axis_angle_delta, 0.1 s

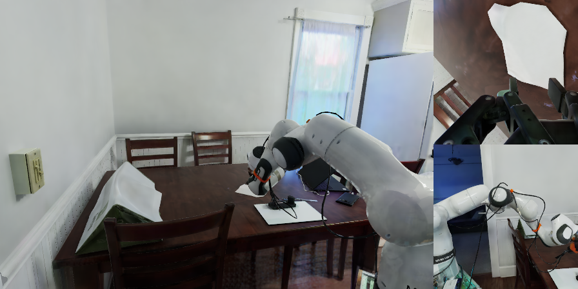R 644 -626 105, 38 -65 -66, 15 75 -64, 40. Camera 90 568 598, 55 -81 -22, -82 -57 2

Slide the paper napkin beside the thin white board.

position: 0.0 -0.5 -3.5; rotation: -0.56 -0.43 0.71 0.1; gripper: 4.1
